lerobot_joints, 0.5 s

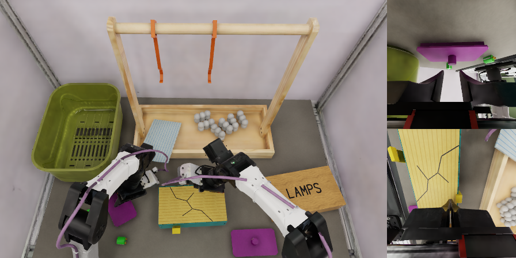R joints 34 104 88 -56 -23 -56, 305 -54 132, 0 49 -87, 100 5 2, 0. L joints -20 117 85 -76 -16 36, 286 272 66, -21 36 -91, -86 -51 0, 43. Camera 4 -2 1050, 50 0 -86, 1 -100 1
{"right_j1.pos": 34.2, "right_j2.pos": 103.6, "right_j3.pos": 87.7, "right_j4.pos": -55.8, "right_j5.pos": -22.7, "right_j6.pos": -55.7, "right_grip.pos": 0, "left_j1.pos": -20.1, "left_j2.pos": 117.3, "left_j3.pos": 84.9, "left_j4.pos": -76.2, "left_j5.pos": -15.6, "left_j6.pos": 36.5, "left_grip.pos": 49}

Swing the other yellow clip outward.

{"right_j1.pos": 32.8, "right_j2.pos": 110.1, "right_j3.pos": 93.7, "right_j4.pos": -58.5, "right_j5.pos": -22.6, "right_j6.pos": -58.1, "right_grip.pos": 0, "left_j1.pos": -20.1, "left_j2.pos": 117.3, "left_j3.pos": 84.9, "left_j4.pos": -76.2, "left_j5.pos": -15.6, "left_j6.pos": 36.5, "left_grip.pos": 50}
